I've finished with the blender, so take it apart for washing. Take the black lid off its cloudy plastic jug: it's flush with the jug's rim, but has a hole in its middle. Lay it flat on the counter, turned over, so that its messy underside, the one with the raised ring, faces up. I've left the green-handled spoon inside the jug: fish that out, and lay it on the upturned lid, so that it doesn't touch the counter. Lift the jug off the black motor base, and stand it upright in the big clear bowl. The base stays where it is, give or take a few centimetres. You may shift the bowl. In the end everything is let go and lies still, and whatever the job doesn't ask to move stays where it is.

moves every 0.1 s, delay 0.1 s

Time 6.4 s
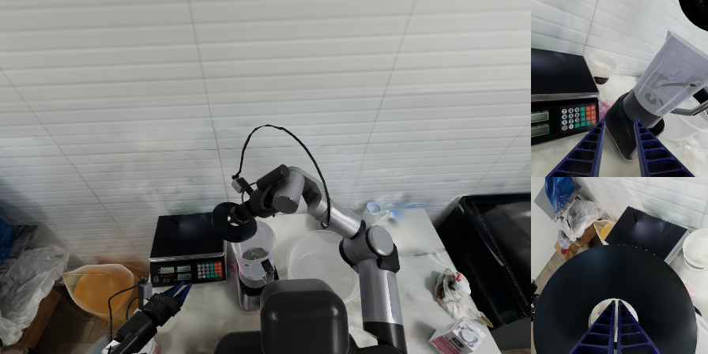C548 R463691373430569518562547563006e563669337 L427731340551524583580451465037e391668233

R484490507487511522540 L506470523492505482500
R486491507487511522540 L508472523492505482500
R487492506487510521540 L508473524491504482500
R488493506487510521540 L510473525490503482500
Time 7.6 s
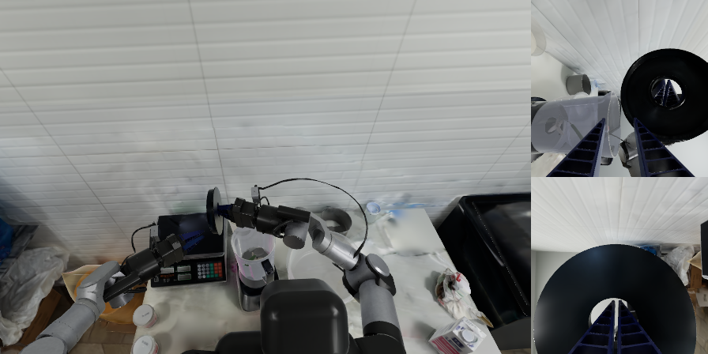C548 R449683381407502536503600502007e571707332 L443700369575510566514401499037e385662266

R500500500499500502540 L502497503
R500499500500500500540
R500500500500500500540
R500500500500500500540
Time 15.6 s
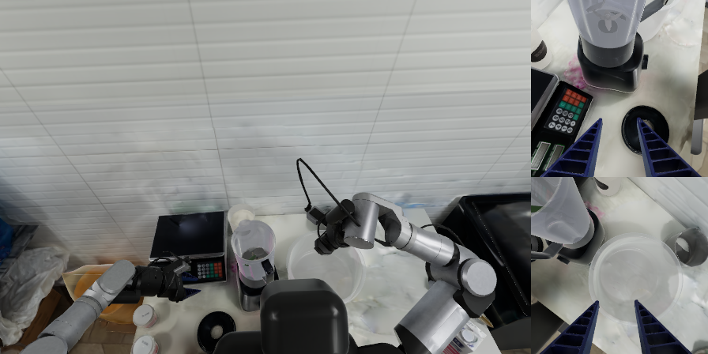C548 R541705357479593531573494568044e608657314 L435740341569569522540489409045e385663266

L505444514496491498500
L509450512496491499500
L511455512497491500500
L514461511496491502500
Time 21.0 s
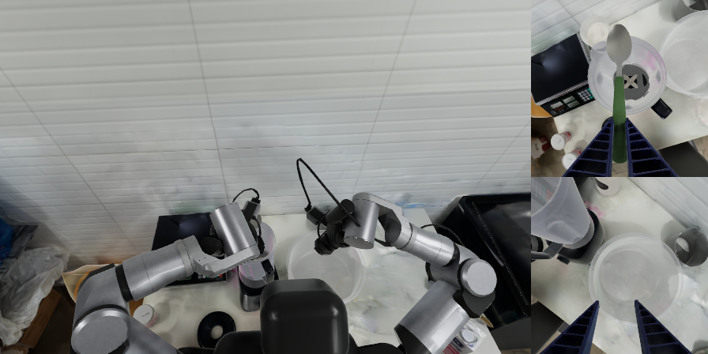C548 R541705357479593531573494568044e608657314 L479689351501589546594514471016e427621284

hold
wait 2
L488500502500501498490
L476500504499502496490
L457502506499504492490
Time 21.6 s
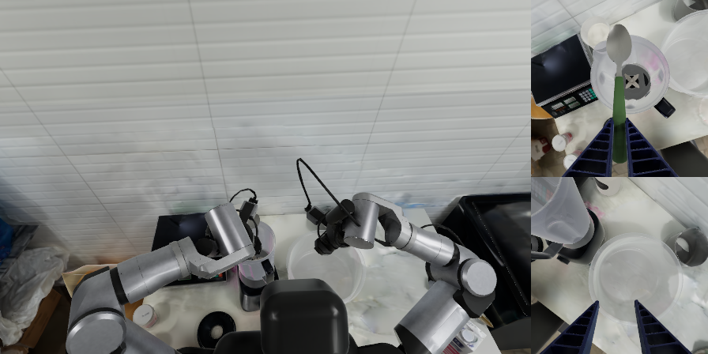C548 R541705357479593531573494568044e608657314 L476689351503589546594513469016e422623282

L444505506499505490490
L438512503499505488490
L438516501500506488490
L440525496501506488490
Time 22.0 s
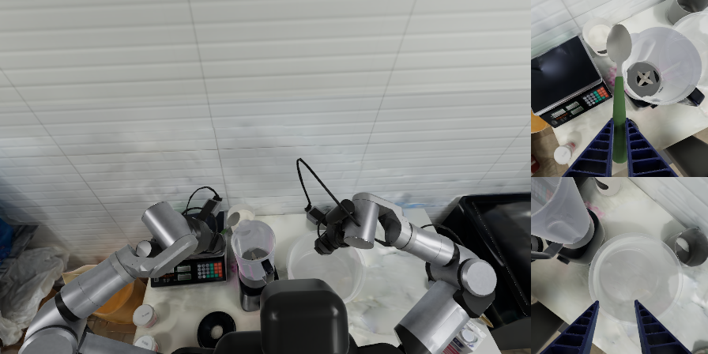C548 R541705357479593531573494568044e608657314 L454691354520587545592500460016e399640277

L443531493502506488490
L452541486502506490490
L459546482503505491490
L472554474504505493490e494575460
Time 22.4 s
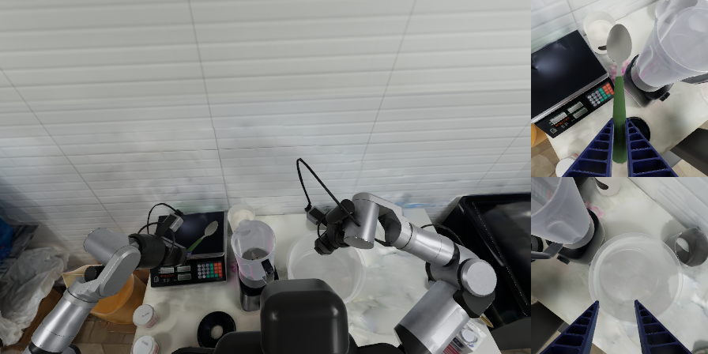C548 R541705357479593531573494568044e608657314 L431705351537581545586488451016e384670265

L479559470505503494490
L490560466505503496490
L497561465505502497490e523538441
L505561465506502498490e529525439
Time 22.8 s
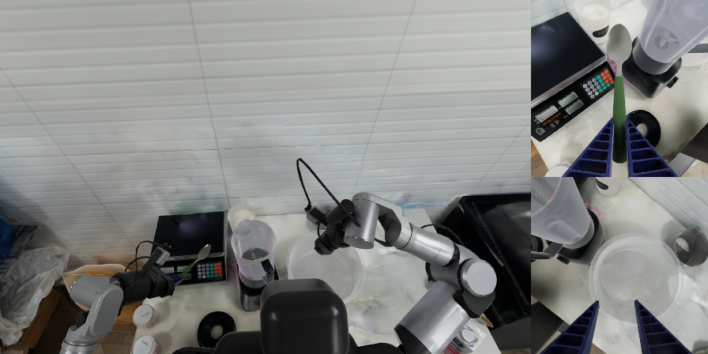C548 R541705357479593531573494568044e608657314 L424729339546574550582487444016e387698246

L506564462505500499490
L513562462505500499490
L517560463504499499490
L520557464505499500490e552514457
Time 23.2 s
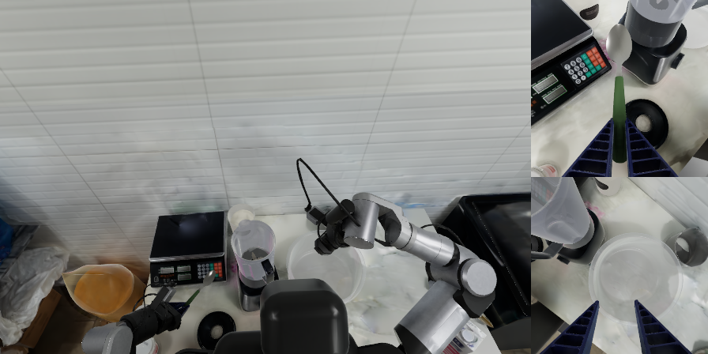C548 R541705357479593531573494568044e608657314 L426755325547569556581492442016e403710223

L521556464505499501490e554508462
L521554464504499500490
L521551467504498500490
L513550478
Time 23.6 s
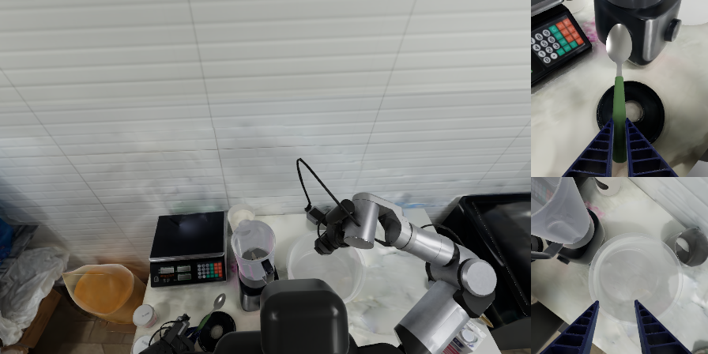C548 R541705357479593531573494568044e608657314 L434777311545564562581500441016e423715209

L508548487
L502536496
L501525498
L499516500e497503503
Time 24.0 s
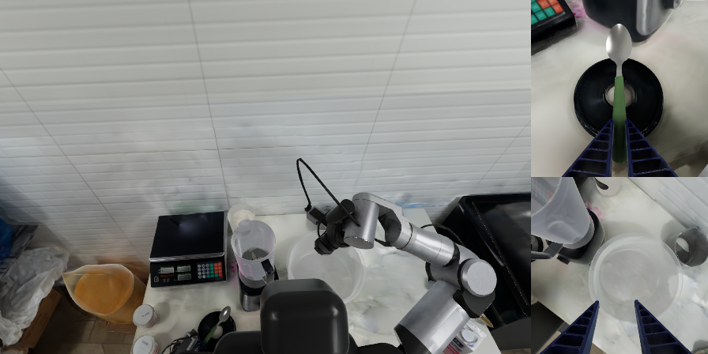C548 R541705357479593531573494568044e608657314 L437793306545564563582500442016e432720208

L500513499e496501502
L500508499
L500503499
hold
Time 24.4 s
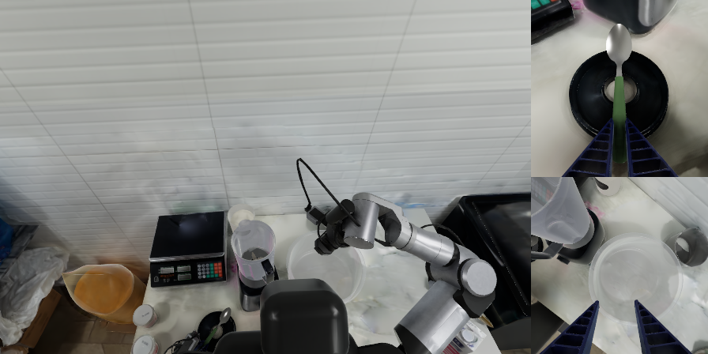C548 R541705357479593531573494568044e608657314 L437798306545564563582499443016e431721209

hold
R486497499499500500495 L500501500500500500514
R472494498498500500495 L500501500500500500514
R451492497498499501500 L499488498500500500522
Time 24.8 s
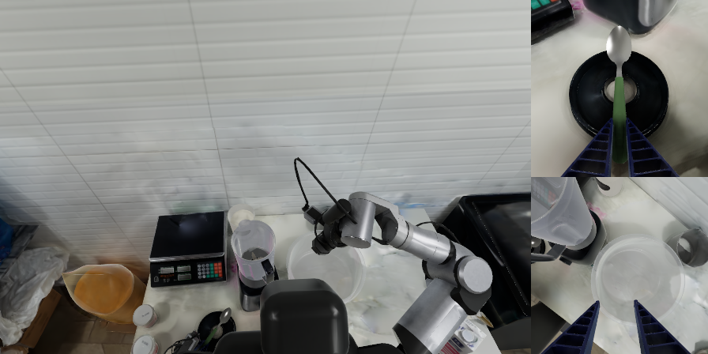C548 R537704357479593530573495568041e604656317 L437798306545564563582499442023e431721209

R438490497498499501500 L497476496500500500512
R430491497498498500500 L487459494500500501506
R430493498499498500500 L478449494
R429497497500497499500 L468449495
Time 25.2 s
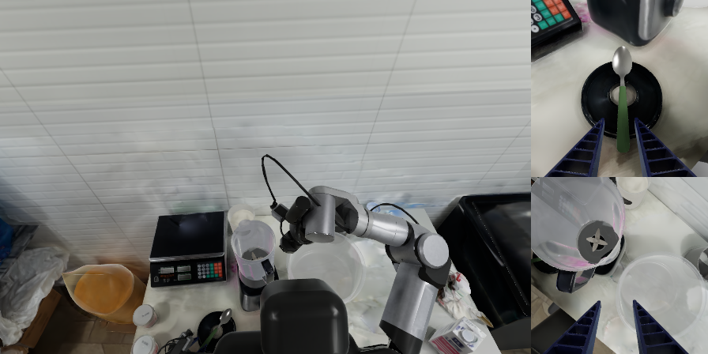C548 R511701356477594527572498569040e583653328 L434785305544563563582499443039e428715206

R429499497500497499500 L462453496e475469497
R431502497500497498500 L469466498e479475499
R433504498501498498500 L478478497
R449505499502498499500 L490490497
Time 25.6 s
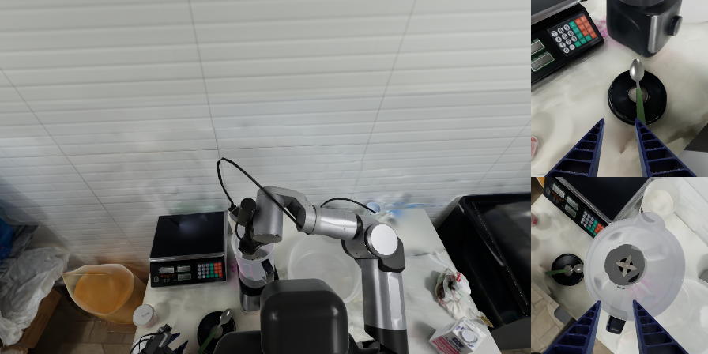C548 R482701355478594526568496573040e556651331 L421768305544563563582500443039e421704205

R466504500502499499500 L496498498
R485502501
R495500500e493505500
Re498505502
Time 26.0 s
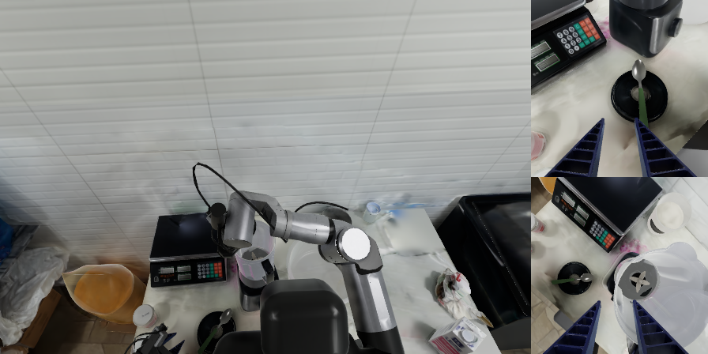C548 R469702355479594528567493574040e542651328 L420766304544564563582500443039e420703205

hold
hold
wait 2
R500511499500500500492
R501522499500500500492
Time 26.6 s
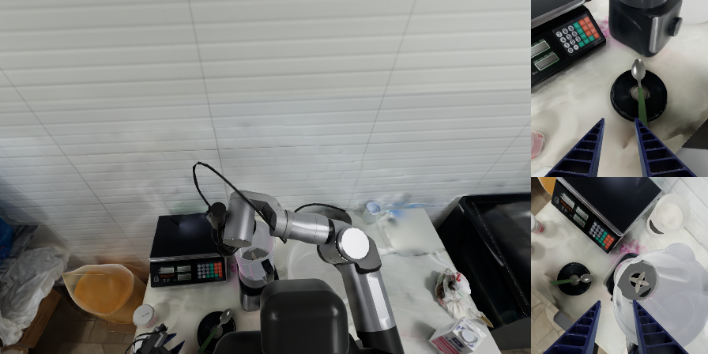C548 R469702355479594528567494574040e542652328 L420767304544564563582500443039e420703205

R501533500500499500495
R501539500
R501535499
R501528499e501519507
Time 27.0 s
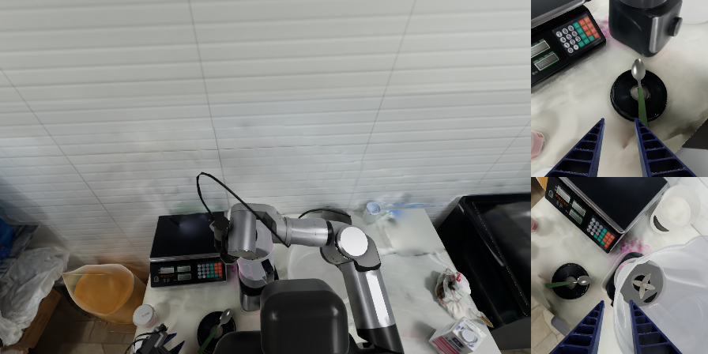C548 R469714355478594528567494574032e544658332 L420767304544564563582500443039e420703205

R500521500e500516505
R500518498
R499509499500500500468
R500503499500500499468
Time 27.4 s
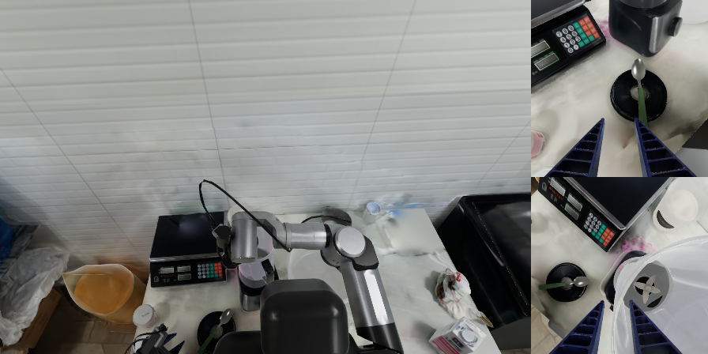C548 R470724355479594528567494574025e545664334 L420767304544564563582500443039e420703205

R499500500500500500482
R500499501500500500495
R500499500500500500495
R500499500500500500495
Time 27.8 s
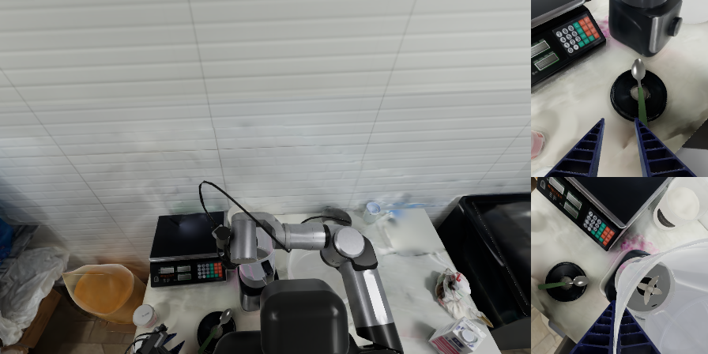C548 R470725355479594527567494574005e545664334 L420767304544564563582500443039e420703205

R500492500
R500484500
R500475501
R500472501
R499464501
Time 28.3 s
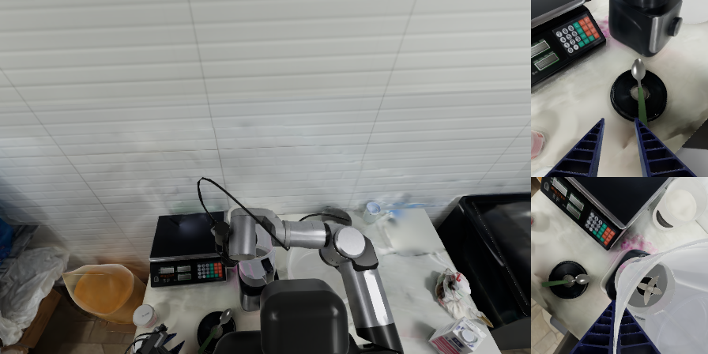C548 R470719354479594527567494574005e544661333 L420767304544564563582500443039e420703205

R499458502
R499463502
R499473501
R499486500
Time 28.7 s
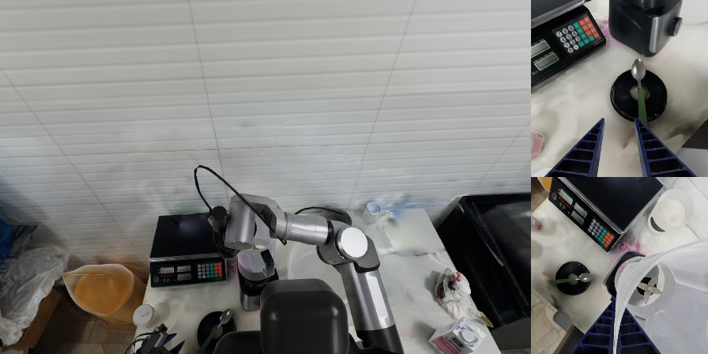C548 R470705355479594527567494574005e542655330 L420767304544564563582500443039e420703205

R499494500
R499498500
R499498500
R500498500
R500497500
R500498500
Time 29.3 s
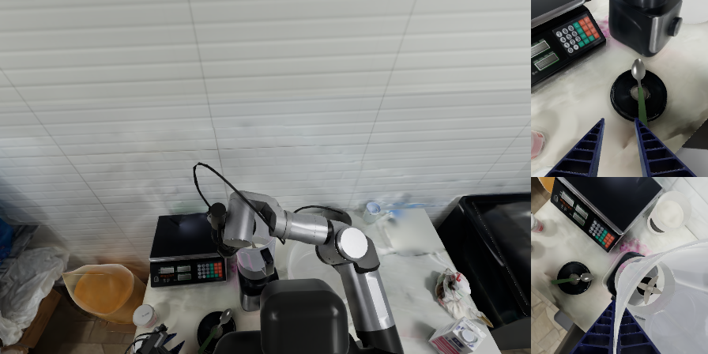C548 R470703354479594527567494574005e542653329 L420767304544564563582500443039e420703205

hold
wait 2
R512495504500503501495
R524490507500506501495
R545493512500510500495
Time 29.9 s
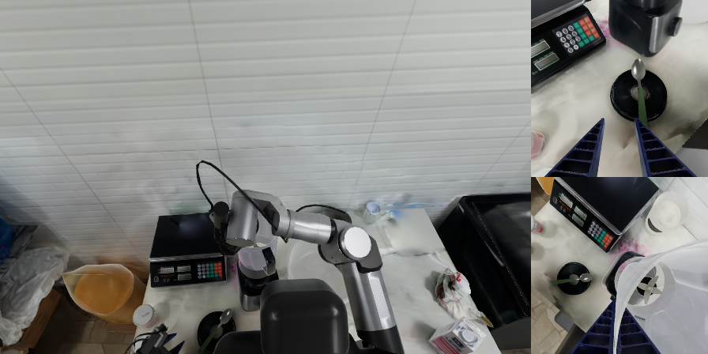C548 R473701355479594528569494572005e545653330 L420767304544564563582500443039e420703205

R558498513500512500495
R567504514500513500495
R566507512500512501495
R567509512500512500495
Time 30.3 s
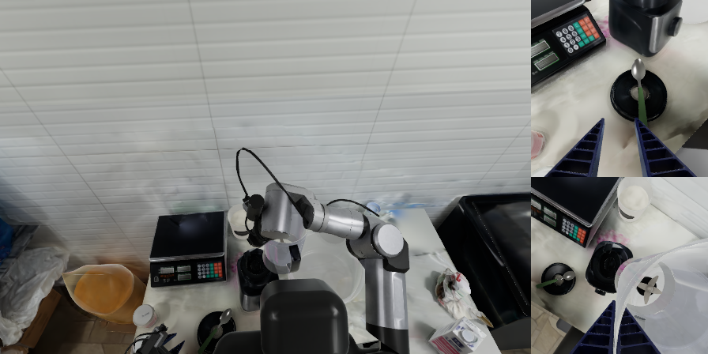C548 R497700361483593532581495558005e565653331 L420767304544564563582500443039e420703205

R567509512499512500495
R567511512499512500495e556499482
R567511512500512500495e554498477
R550531509500509500495
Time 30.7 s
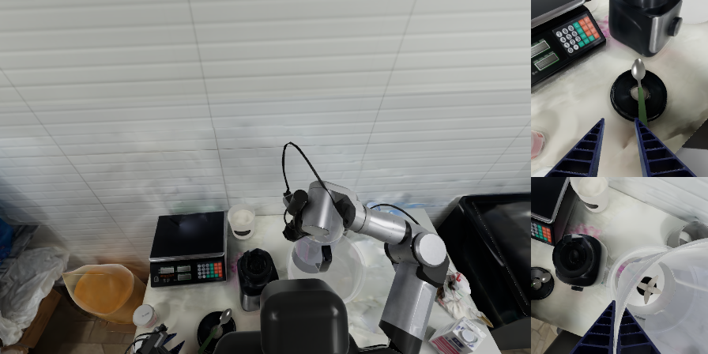C548 R525703366489593534590495542005e588655327 L420767304544564563582500443039e420703205

R532551506500506500495
R515565500
R507566498
R500552496
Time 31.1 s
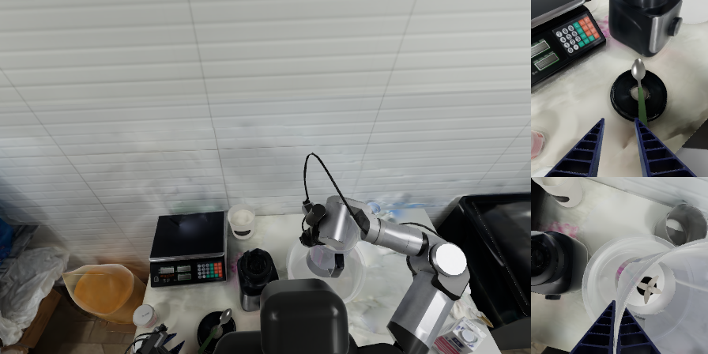C548 R537723369491593536593495535005e600662323 L420767304544564563582500443039e420703205

R501537497
R499517499
R500507498
hold
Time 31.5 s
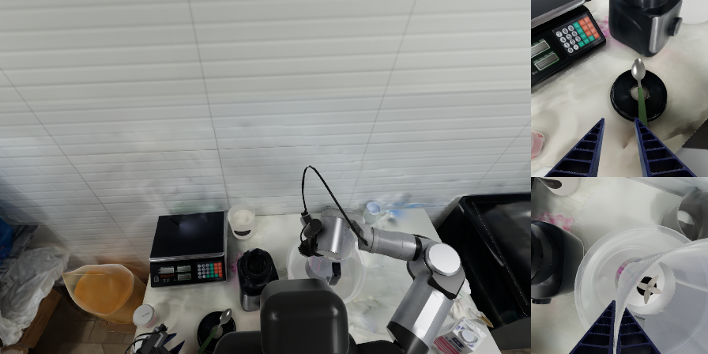C548 R537735368492593535593495536005e601667324 L420767304544564563582500443039e420703205

hold
R500512500
R500523500
R501532498
R500535498
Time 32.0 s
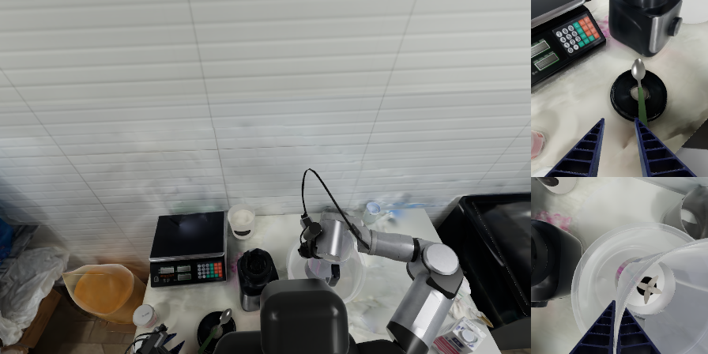C548 R537741369491593536593495535005e602670324 L420767304544564563582500443039e420703205

R500529497
R500520497
R500513499
R500511499
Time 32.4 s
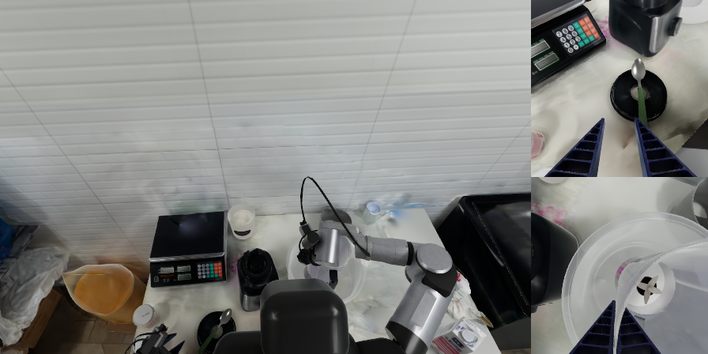C548 R537751368492593535593495536005e602674325 L420767304544564563582500443039e420703205

R500507499
R499503499
hold
hold
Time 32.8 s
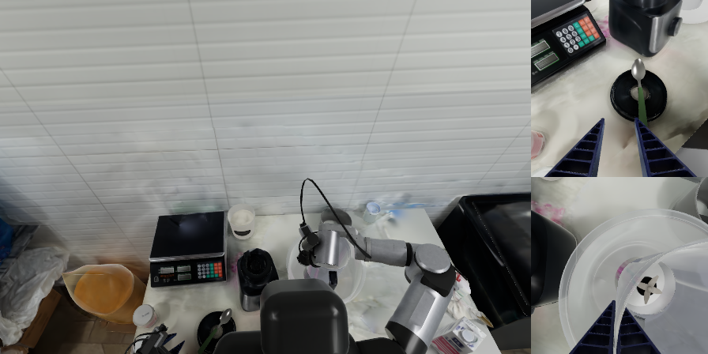C548 R537753368492593535593495536005e602675325 L420767304544564563582500443039e420703205

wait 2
R500501500499500500535
R500500500499500500535
R500501499499500500526
R500501499500500500507
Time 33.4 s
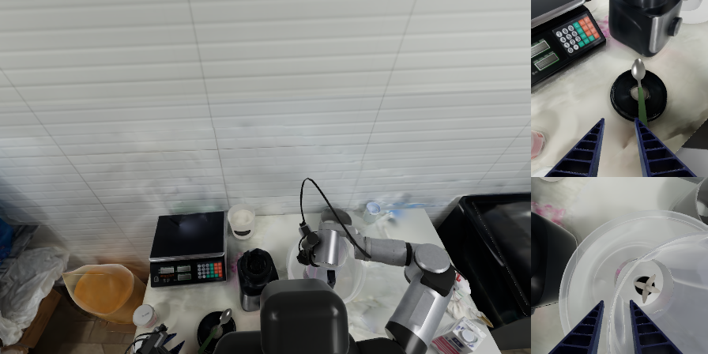C548 R537753368491593535593495536033e601675325 L420767304544564563582500443039e420703205

hold
hold
hold
R501490500
R501478500
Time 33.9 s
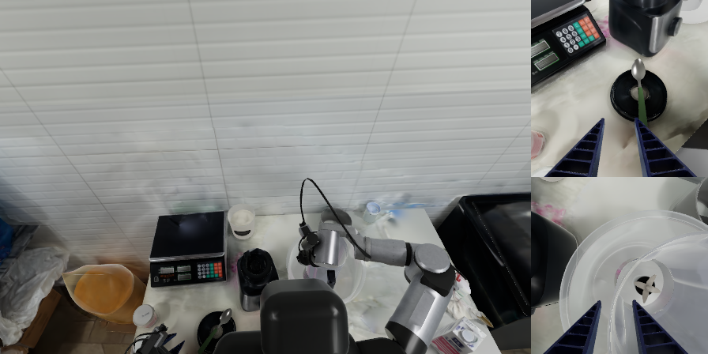C548 R537753368491593535593495536039e601675325 L420767304544564563582500443039e420703205

R500458502
R499446501
R506444497
R515449490
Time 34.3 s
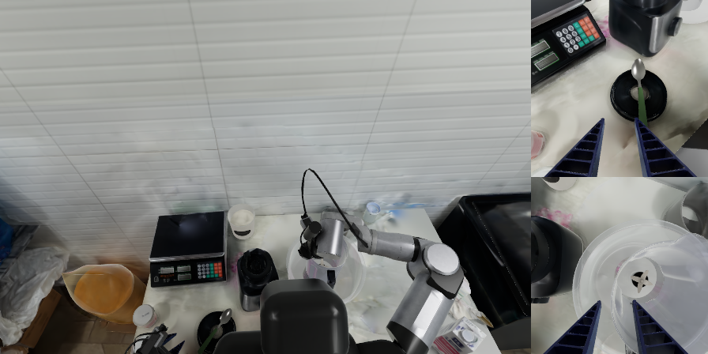C548 R538736367492594534593495536039e602668323 L420767304544564563582500443039e420703205

R516466488e514489486
R513479489e512495488
R507492492
R502497499
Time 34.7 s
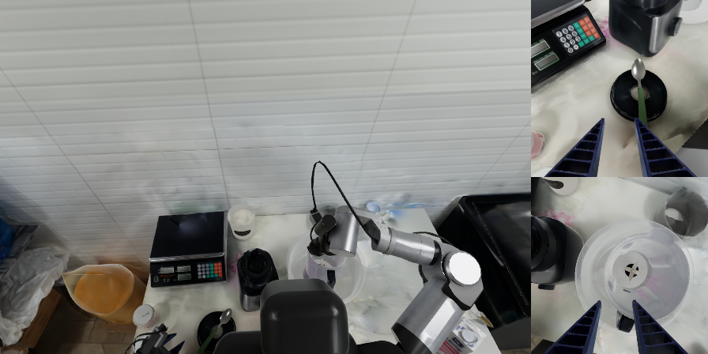C548 R543724362491593535593495535039e607663318 L420767304544564563582500443039e420703205

hold
hold
hold
hold
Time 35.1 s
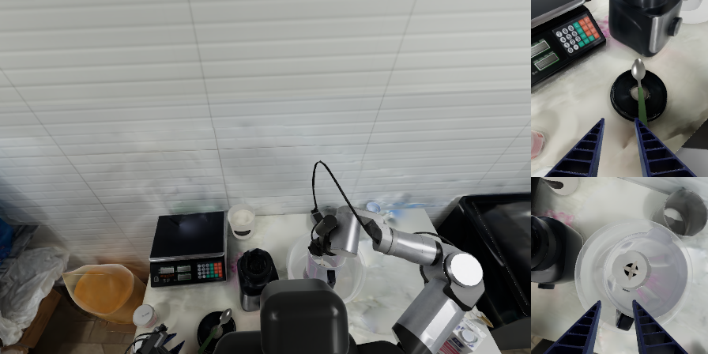C548 R544723362491593535593495536039e607662317 L420767304544564563582500443039e420703205

hold
hold
hold
hold
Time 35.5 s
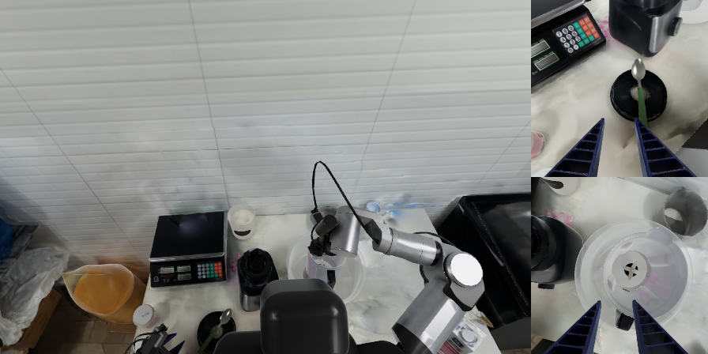C548 R544723362491593535593495536039e607662317 L420767304544564563582500443039e420703205

hold
hold
hold
hold
